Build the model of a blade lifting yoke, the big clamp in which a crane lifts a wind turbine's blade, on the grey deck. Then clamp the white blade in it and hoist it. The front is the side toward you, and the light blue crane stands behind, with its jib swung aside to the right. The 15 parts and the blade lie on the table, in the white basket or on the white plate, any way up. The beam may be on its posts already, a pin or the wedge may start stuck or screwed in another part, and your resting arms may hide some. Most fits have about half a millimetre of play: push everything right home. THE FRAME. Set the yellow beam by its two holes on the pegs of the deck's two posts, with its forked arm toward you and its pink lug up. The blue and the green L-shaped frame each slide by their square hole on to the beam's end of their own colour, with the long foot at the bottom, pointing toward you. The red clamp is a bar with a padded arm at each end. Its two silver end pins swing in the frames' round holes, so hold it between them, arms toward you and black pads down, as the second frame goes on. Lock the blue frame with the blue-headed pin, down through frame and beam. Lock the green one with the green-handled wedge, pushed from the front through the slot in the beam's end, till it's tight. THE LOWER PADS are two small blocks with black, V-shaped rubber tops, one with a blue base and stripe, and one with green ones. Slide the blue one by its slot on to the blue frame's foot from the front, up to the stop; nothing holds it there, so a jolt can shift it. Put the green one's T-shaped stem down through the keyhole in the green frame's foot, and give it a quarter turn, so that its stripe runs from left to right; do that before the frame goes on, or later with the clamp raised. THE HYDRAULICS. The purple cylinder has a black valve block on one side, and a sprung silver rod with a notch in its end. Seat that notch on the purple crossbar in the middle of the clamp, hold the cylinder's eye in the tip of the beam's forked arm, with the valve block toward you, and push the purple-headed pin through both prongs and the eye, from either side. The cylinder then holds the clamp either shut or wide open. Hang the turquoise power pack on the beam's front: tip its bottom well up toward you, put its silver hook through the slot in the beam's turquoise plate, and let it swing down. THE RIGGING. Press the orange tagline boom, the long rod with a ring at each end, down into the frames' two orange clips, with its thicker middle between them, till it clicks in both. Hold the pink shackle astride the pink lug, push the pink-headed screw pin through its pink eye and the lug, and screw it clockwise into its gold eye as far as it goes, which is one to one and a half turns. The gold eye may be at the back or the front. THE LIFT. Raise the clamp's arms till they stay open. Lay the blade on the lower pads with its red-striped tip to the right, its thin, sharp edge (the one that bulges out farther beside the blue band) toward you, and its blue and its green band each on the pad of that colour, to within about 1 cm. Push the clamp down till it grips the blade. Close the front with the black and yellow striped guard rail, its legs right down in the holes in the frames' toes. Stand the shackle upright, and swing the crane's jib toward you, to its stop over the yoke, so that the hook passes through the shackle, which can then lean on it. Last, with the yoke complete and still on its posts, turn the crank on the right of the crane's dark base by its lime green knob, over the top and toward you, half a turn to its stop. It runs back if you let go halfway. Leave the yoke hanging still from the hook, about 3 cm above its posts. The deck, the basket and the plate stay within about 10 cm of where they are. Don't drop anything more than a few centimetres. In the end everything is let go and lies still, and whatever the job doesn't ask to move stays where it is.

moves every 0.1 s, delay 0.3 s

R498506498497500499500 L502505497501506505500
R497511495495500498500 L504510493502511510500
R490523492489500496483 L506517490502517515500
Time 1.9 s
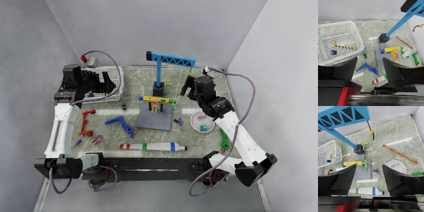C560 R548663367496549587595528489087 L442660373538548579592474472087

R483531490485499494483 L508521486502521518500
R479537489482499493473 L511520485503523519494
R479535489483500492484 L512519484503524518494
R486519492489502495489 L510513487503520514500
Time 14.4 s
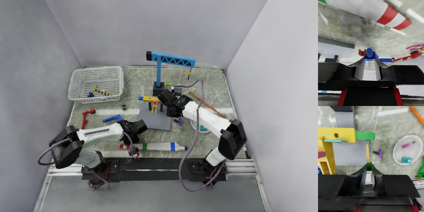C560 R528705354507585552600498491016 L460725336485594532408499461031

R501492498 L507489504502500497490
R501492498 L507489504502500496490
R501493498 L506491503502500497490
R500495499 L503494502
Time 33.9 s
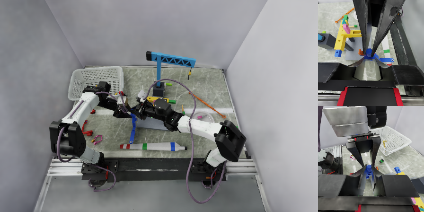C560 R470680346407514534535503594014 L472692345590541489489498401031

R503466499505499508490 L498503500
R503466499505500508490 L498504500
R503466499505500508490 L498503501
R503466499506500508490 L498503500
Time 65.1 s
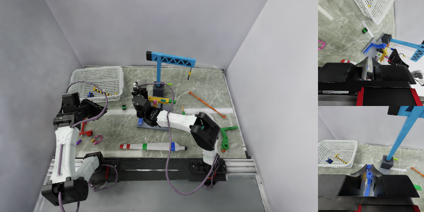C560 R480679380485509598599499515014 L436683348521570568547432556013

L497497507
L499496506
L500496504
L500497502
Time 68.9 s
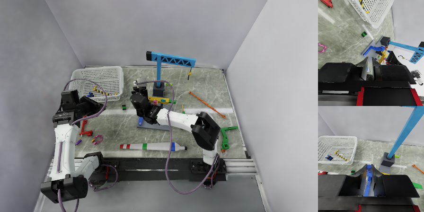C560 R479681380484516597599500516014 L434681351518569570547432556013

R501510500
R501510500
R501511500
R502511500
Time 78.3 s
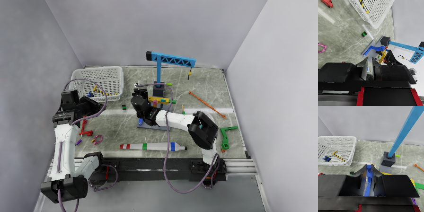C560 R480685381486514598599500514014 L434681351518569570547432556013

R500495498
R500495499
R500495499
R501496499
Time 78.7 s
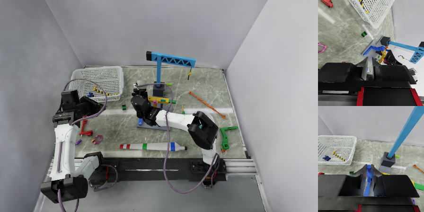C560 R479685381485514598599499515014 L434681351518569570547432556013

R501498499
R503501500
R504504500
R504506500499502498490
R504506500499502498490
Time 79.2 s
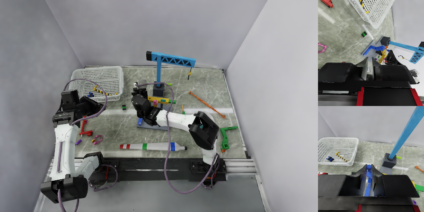C560 R478683381482512598598502517014 L434681351518569570547432556013

R504506500499502498490
R504506500499502498490
R504506500499502498490
R503506500499502498490
R503505500
R502504500
R501506500
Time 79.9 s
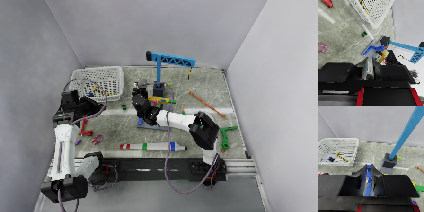C560 R479683381483512598599502517014 L434681351518569570547432556013

R501508500
R501511500
R500513500
R499510501
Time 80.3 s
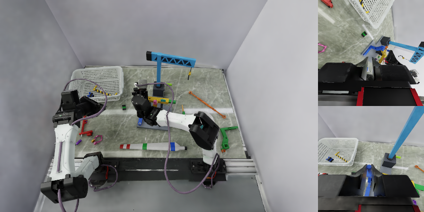C560 R479683381484513598599502516014 L434681351518569570547432556013

R498510501
R498512501500500499490
R498512501
R498514501
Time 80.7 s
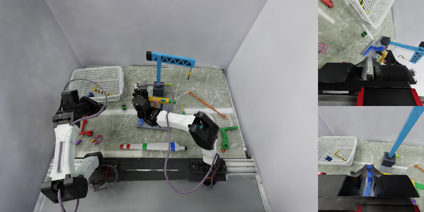C560 R480685381484513598599501516014 L434681351518569570547432556013

R498517501499500497490
R497516501
R497519501499499497490
R497522501499499497490
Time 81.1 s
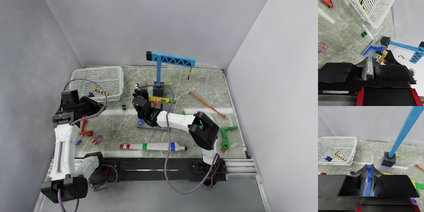C560 R480685381484513598599502516014 L434681351518569570547432556013

R497522501499499497490
R497523501498500496490
R497524501498500495490
R497523501498499495490
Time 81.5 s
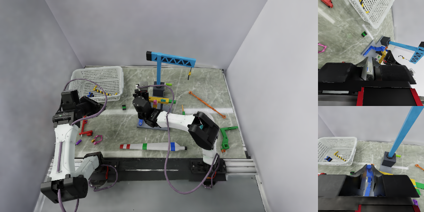C560 R480686381484512598599503515014 L434681351518569570547432556013

R497521501498499496490
R497518501498499496490
R497518501498499496490
R497518501498499496490
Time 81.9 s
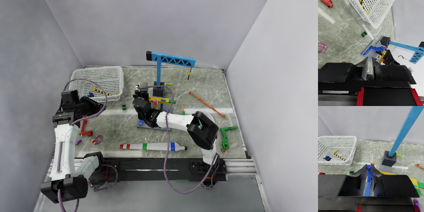C560 R480688381485513598599502515014 L434681351518569570547432556013

R497518501498499496490
R497516501498499496490
R498510500
R498508500
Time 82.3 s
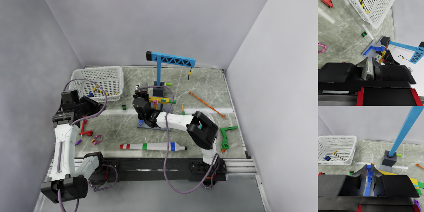C560 R480689381485513598599502515014 L434681351518569570547432556013

R498508500
R499508500
R498507500
R500505500499500499490
R501502500
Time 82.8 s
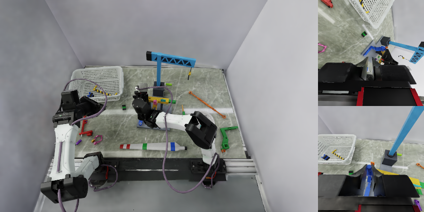C560 R480690381485513598599501515014 L434681351518569570547432556013

R501502500499500499514
R500502500499500499512
R500502500499500499511
R500496500
R500492500
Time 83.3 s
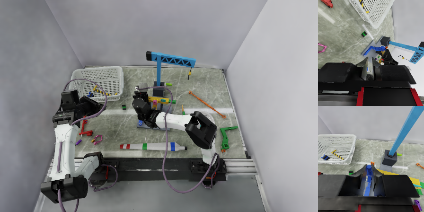C560 R480691381485514598599500515020 L434681351518569570547432556013

R499488500502500504500
R499487501502500505500
R499487501502500504500
R499487501502500504500
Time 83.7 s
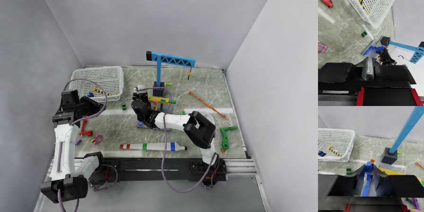C560 R480694380485517598599497515026 L434681351518569570547432556013

R499487501502500504500
R499488501502500504500
R499488501502500504500
R499488501502500504500
R499488500502500504500
R499489500502500504500
R499489501502500504500
R500490500502500503500
R500496500
R501502500
R501507500498500497500
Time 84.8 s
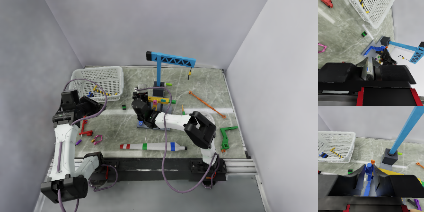C560 R479692380485514598599500516026 L434681351518569570547432556013

R501509500498500496500
R502509500498500496500
R501508500498500497500
R501508500498500497500
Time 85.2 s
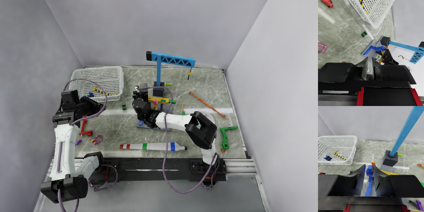C560 R479689381484512598599503516026 L434681351518569570547432556013

R501507500
R500505500
R500503501
R500502501
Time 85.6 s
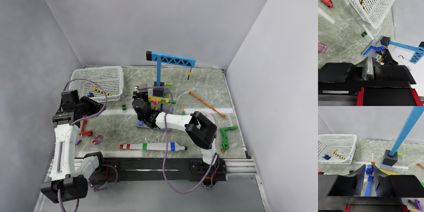C560 R479690380484514598599501516026 L434681351518569570547432556013

hold
hold
R500500494 L494507497497495502500
R501500488 L487514494493490504500
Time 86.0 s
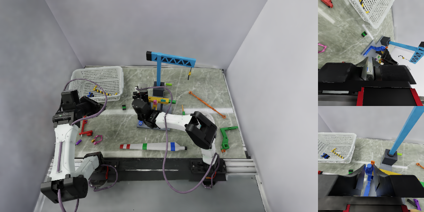C560 R480691380484515598599500516026 L434681351518569570547432556013

R504499476500501500500 L479523490489484507505
R508498465500502498500 L474532486484480508500
R509490461499502497500 L473537483482479508507
R508479464498502497500 L472540482481478508500
R512471483497506498500 L472541481480478508506
R516469499495509497500 L472542481480478508500
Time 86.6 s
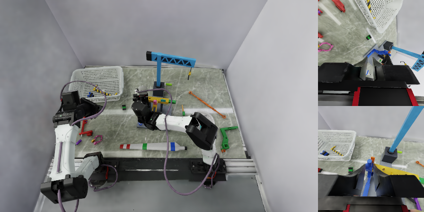C560 R480693376484516597599499516026 L430685350506575566544438565018

R521469515493512499500 L474539482481479508507
R529473522491513499500 L476537482482480508505
R534484524491513498500 L480530484485484507500
R540493522490513498506 L481528484486485507500
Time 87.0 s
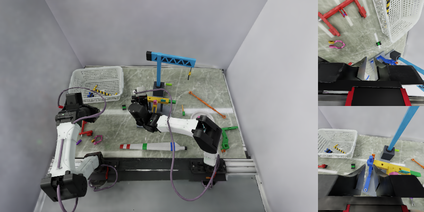C560 R480685370485520597599499515026 L423694346489584554534452581025

R540499518490512498506 L482526484487485507500
R541499518489512500500 L481528483486485507500
R531498512492509500500 L485523485488488505500
R533498510492509502500 L485523484488488505506
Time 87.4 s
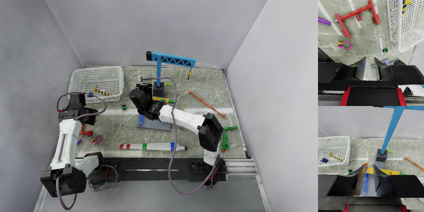C560 R488678379498527596600501502028 L418701344478588542524463590028

R535501506492510503500 L484523483488487506506
R542500508491511504500 L481527481486485507500
R534495506494509504500 L485523482487488506500
R537493502494509505505 L484522482487488506500
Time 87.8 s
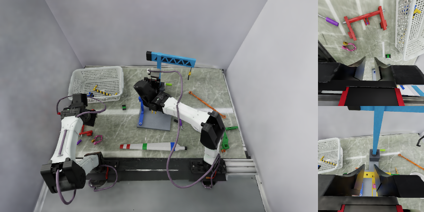C560 R499677384508535594600502491031 L414706342472590533516471594032

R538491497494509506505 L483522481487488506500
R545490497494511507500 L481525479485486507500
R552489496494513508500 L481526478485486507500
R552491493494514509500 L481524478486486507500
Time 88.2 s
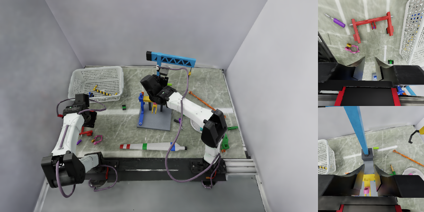C560 R510680388516543589598504480033 L412711341467591523508479597034

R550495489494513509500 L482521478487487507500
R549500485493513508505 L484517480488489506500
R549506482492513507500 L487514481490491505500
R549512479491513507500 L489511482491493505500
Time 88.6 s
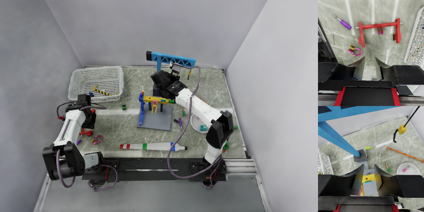C560 R524678388524550583594510467035 L408716339462592511499488599034

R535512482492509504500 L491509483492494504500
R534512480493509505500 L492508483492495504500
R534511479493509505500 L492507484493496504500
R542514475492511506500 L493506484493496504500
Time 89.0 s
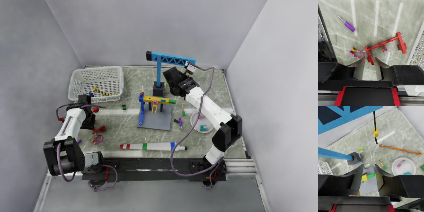C560 R539677386530557577587516454039 L406719338460592505494492600034

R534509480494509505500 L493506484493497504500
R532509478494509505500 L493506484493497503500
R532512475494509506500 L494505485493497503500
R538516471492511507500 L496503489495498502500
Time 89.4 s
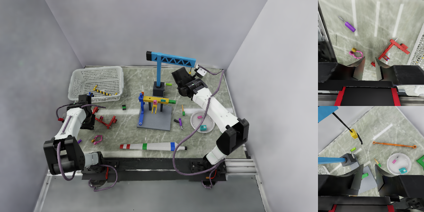C560 R549680381534563570581518444039 L406719338459591503492493599034

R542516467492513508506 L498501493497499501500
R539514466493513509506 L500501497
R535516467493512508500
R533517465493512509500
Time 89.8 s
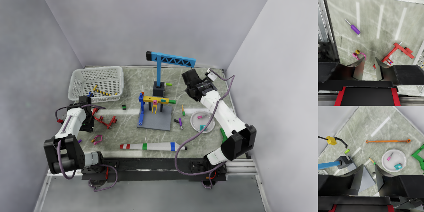C560 R559682376536569563573522435040 L404721334457590498490498599034

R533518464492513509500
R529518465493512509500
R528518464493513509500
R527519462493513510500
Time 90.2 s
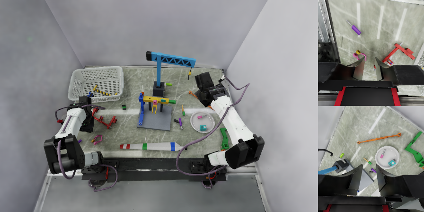C560 R571684367537575555560526425044 L404721334456590497490498599034

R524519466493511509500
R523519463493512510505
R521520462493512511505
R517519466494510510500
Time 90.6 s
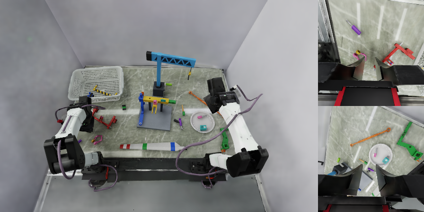C560 R581687358537580547545529416044 L404721334456590497490498599034

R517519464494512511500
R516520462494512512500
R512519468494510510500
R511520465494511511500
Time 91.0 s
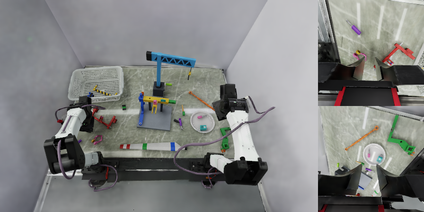C560 R589690349535585540529531409048 L404721334456590497490498599034

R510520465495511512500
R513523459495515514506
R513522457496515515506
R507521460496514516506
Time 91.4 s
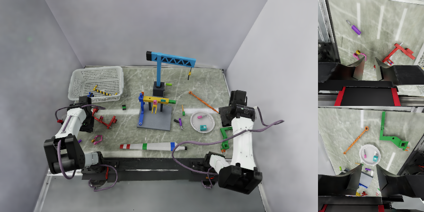C560 R595693340531589534512532406048 L404721334456590497490498599034

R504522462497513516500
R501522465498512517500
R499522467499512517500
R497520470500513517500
